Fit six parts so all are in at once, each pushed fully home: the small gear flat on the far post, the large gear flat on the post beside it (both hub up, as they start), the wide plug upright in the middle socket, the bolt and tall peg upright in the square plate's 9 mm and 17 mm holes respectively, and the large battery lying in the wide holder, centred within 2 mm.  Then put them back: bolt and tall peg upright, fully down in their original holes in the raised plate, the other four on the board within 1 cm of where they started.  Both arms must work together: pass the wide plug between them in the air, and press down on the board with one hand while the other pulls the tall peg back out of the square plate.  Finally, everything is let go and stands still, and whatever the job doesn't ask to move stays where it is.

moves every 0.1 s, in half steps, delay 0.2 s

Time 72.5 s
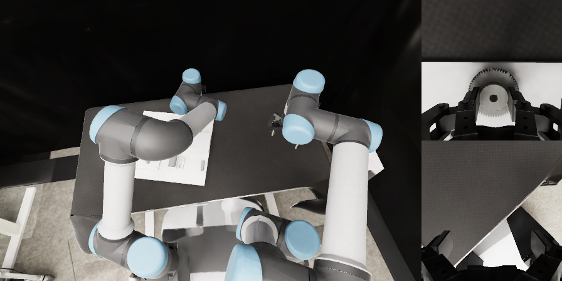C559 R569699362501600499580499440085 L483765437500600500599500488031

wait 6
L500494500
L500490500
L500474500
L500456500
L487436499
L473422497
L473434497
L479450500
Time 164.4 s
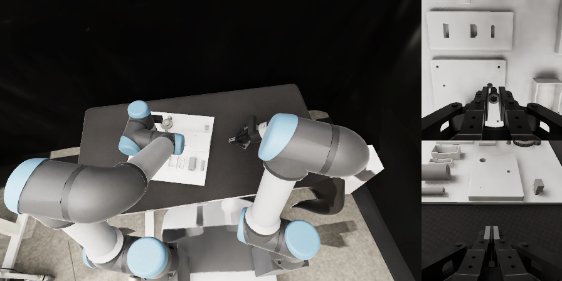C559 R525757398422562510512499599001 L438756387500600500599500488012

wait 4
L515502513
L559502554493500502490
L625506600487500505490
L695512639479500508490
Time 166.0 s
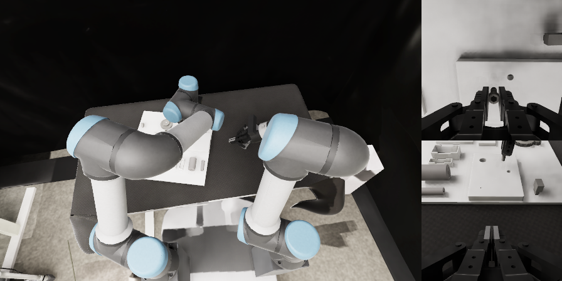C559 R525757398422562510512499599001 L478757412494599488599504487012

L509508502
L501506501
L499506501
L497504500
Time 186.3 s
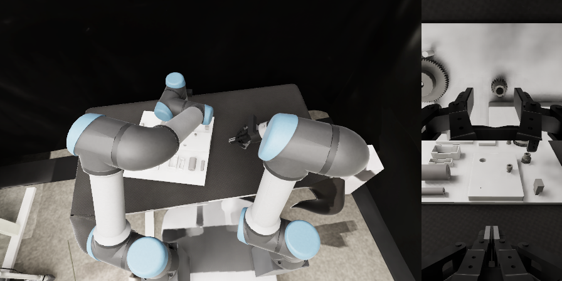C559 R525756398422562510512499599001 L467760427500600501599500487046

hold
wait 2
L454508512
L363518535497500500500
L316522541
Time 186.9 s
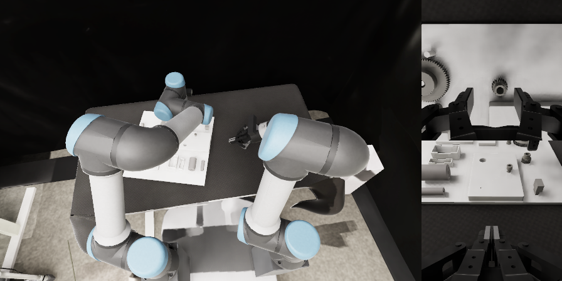C559 R525756398422562510512499599001 L467759427500600501599500487046

L336522535
L382518523
L433514512
L468510506
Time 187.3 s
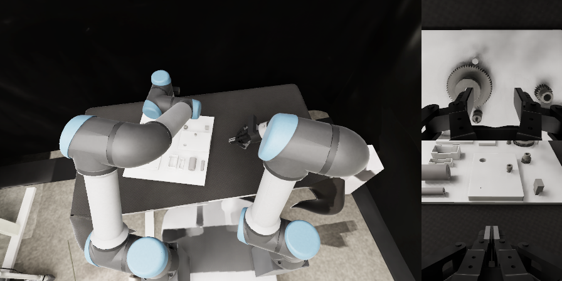C559 R525756398422562510512499599001 L450761432500600501599500487046

L487508502
L497506500
L503506500
L506504500
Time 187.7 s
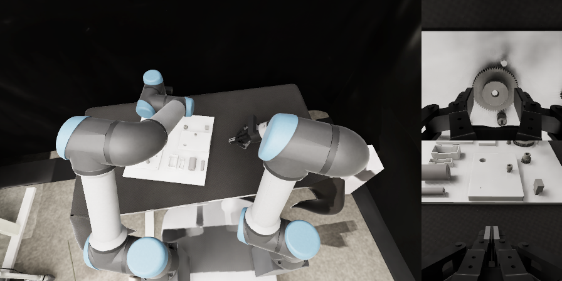C559 R525756398422562510512499599001 L443762433500600500599500487046

L507502498
L507500498
L506498500
L506498500
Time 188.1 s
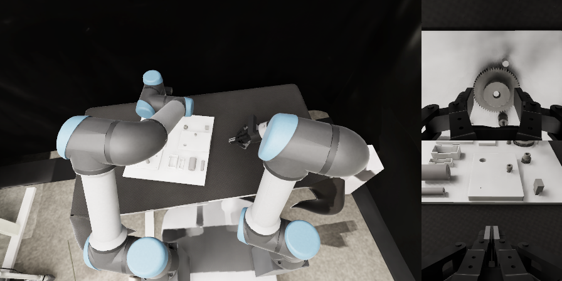C559 R525756398422562510512499599001 L443762433500600500599500487046

L503498500
hold
hold
hold
hold
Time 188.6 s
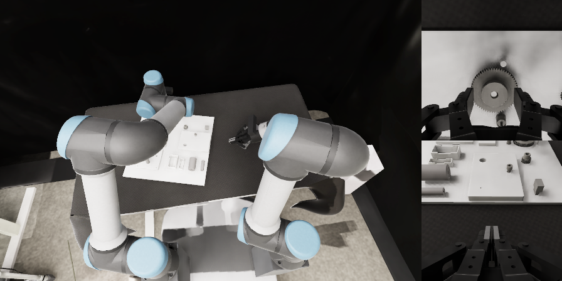C559 R525756398422562510512499599001 L444762433500600500599500487046

L500504500
L501518499
L501524499
L500522497
L500520497
L500514497
L500510497
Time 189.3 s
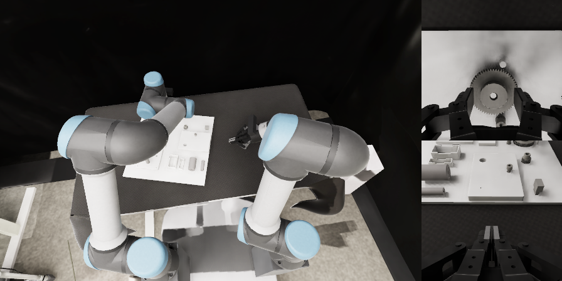C559 R525756398422562510512499599001 L444764433500600501599500487046

L499508499
L499508499
L500508500
L500506500
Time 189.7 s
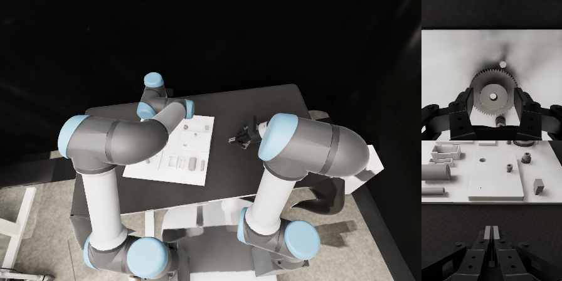C559 R525756398422562510512499599001 L444765432500600501599500487046

hold
hold
hold
hold
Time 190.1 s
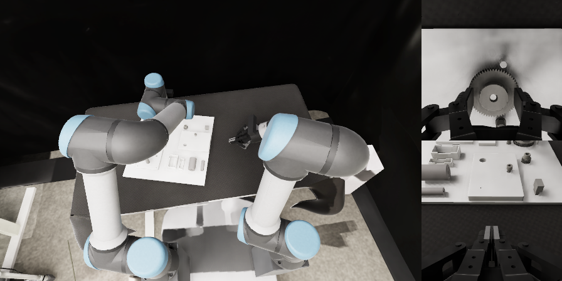C559 R525756398422562510512499599001 L444766432500600500599500487046

hold
L499496501500500500460
L499496501500500500460
L500498500500500500460
hold
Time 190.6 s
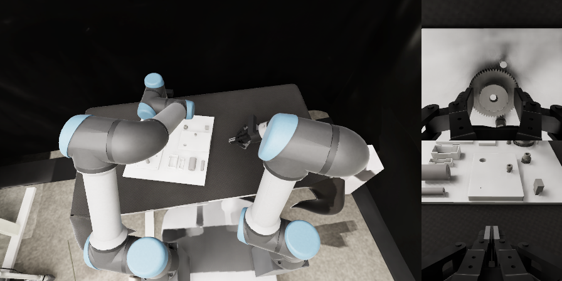C559 R525756398422562510512499599001 L444766432500600500599500487045

L500498500500500500469
L500498500500500500469
L500498500500500500469
hold
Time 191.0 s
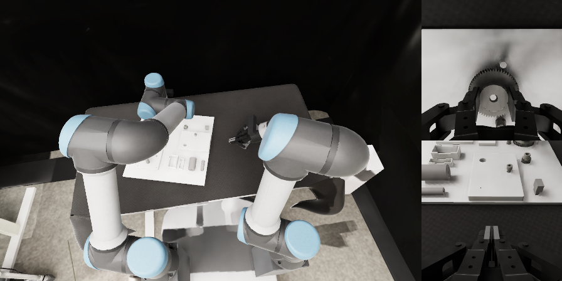C559 R525756398422562510512499599001 L444766432500600500599500487031

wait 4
L499496501
L499492501
L499490501
L499486501
L500484500
L500482500
L500480500
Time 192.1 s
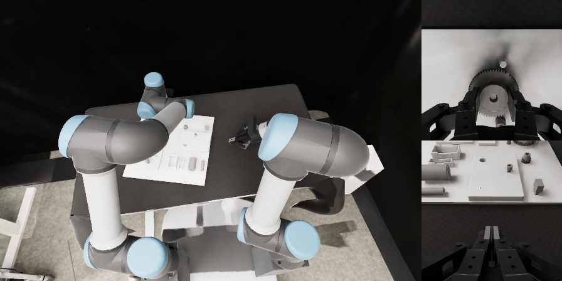C559 R525756398422562510512499599001 L444765432500600500599500487031

L499478501
L499476501
L513452504
L524428503
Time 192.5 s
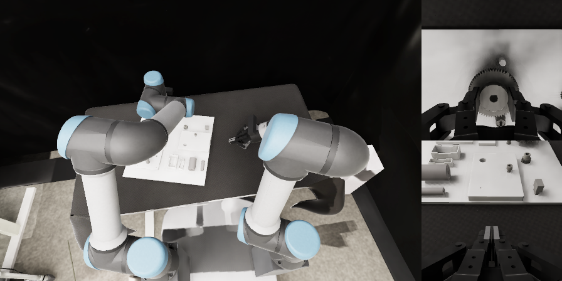C559 R525756398422562510512499599001 L444762432500600500599500487031

L551414506
L573406509
L564426507
L548450506
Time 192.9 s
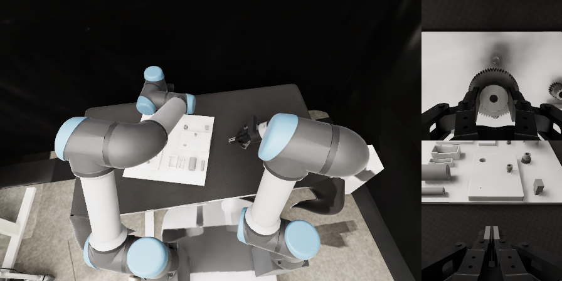C559 R525756398422562510512499599001 L447755433500600500599500487031

L530470503
L514484502
L507492501
L504496501
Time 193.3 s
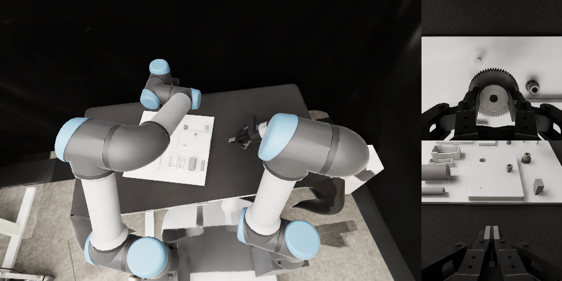C559 R525756398422562510512499599001 L453748433500600500599500487031

hold
hold
hold
hold
